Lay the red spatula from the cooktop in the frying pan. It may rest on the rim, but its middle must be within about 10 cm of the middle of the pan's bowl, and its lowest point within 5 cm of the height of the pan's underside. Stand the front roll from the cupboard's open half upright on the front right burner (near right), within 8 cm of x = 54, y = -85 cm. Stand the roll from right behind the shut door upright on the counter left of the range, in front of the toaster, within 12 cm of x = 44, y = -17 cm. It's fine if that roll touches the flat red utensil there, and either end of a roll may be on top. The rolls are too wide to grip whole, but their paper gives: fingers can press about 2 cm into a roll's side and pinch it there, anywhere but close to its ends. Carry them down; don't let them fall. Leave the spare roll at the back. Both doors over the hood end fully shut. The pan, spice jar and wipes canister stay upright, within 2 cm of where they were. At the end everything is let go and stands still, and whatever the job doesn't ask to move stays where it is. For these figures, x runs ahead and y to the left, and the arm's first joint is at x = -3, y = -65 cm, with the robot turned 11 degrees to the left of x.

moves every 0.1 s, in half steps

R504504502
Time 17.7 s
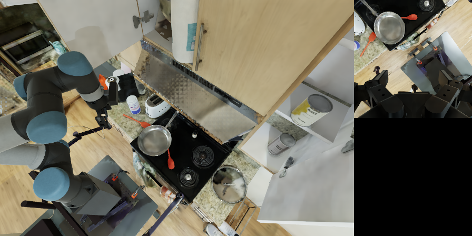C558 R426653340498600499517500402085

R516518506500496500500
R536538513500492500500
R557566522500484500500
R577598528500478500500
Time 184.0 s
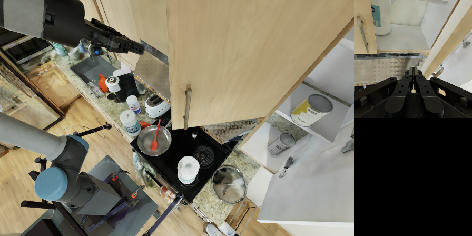C558 R480558325571562534557478421001

R496470378504486494499
R495460390508490490499
R495456406508492486499
R496458424508496484499
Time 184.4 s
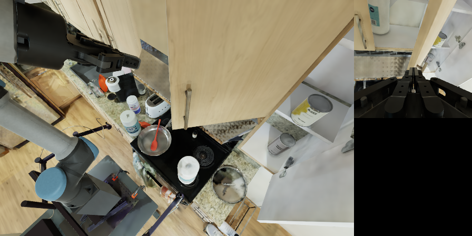C558 R480554312571559539560479423001

R496464444506498486499
R497474464504498490499
R497482480502500494499
R498490490
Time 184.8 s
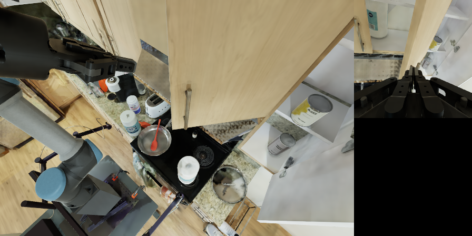C558 R479551306573555541560478423001

R498492496
R498494498
R498496500
hold
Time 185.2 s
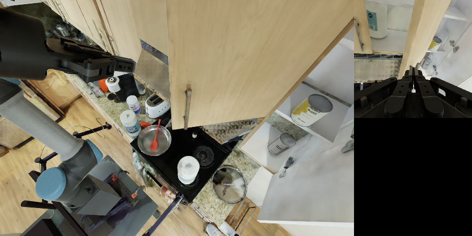C558 R479551306573555541560478423001

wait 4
R520510501504492500499
R568532504518474503499
R626562508536452505499
R678588512552438504499
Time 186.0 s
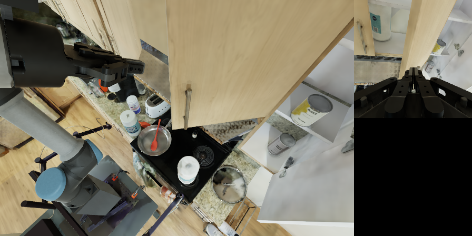C558 R486553306569552551567483428001

R698602510562436502499
R676592508558446500499
R628570504544464499499
R580546501528478499499
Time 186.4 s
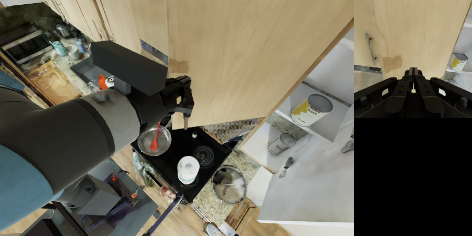C558 R505562307555539574581496442001

R544528499516490501499
R522518501508496500499
R512512500
R506510502
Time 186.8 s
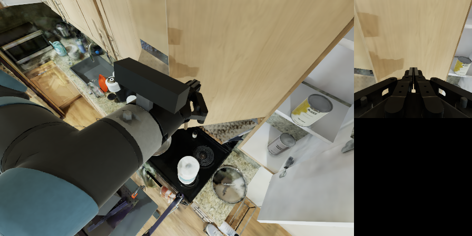C558 R510565307552534579584500445001

R504508500
R502504500
hold
hold
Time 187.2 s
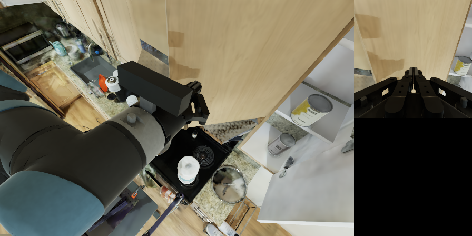C558 R510566307552534579584500445001

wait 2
R498498512
R495498524
R495498536
R493498544
R492498548
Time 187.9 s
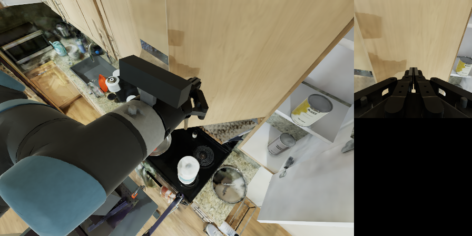C558 R510566311552534579584500445001

R492498550
R492498550
R493498544
R495498544
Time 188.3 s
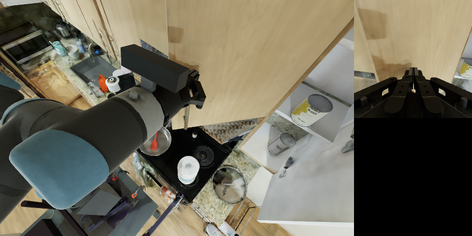C558 R510566316552534579584500445001

R499498544
R501498546500502500499
R502498548
R504500550
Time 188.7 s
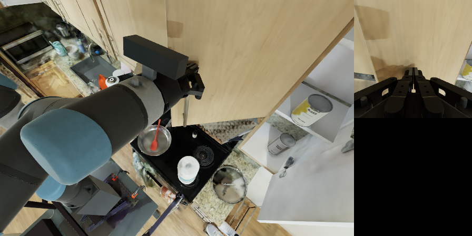C558 R510566322552534578583500445001

R504500550500504500499
R506500550
R505502542
R507502540
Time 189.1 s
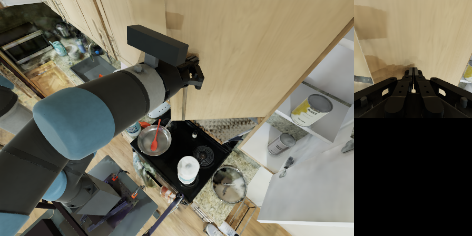C558 R510566327553534578583500444001

R509502540500504500499
R513502542
R515502544
R515500546
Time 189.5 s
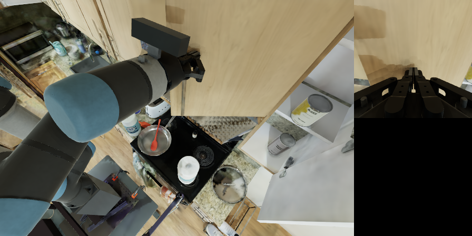C558 R512566332554534577582500443001

R514500548500504500499
R514500548
R513500540
R515498540
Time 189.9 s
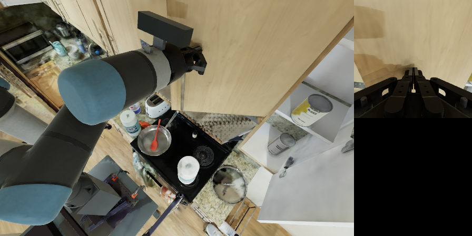C558 R513566338555534576581501441001

R517498541500504500499
R519496541
R519496543
R521496545500504498499
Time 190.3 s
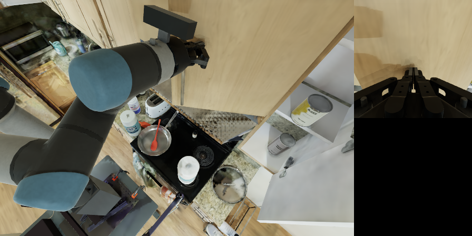C558 R515566343556534576580501440001

R521496545
R521496545500504498499
R519496539
R521496537
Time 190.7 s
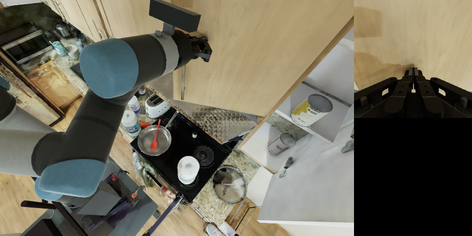C558 R518566348557534575579501439001

R523498537500504500499
R525498539
R527498539
R527496541500504500499
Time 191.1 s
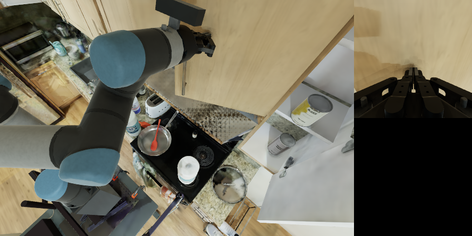C558 R520567352558534574579501438001

R527496541
R529496541500504498499
R523496535
R525496533500504498499
